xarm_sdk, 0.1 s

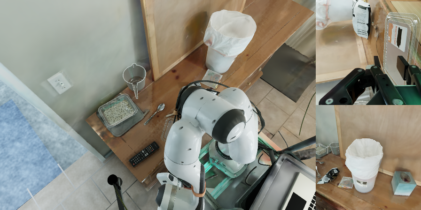R 149 196 64, 55 -81 -21, -10 19 -98, 33. Camera 9 447 1073, 36 -28 -89, -64 -76 -2
arm.set_servo_cartesian([149.0, 195.9, 64.4, -102.3, 1.0, -146.1])
arm.set_gripper_position(317)

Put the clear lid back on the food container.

arm.set_servo_cartesian([144.5, 200.6, 59.7, -102.3, -0.1, -146.6])
arm.set_gripper_position(324)
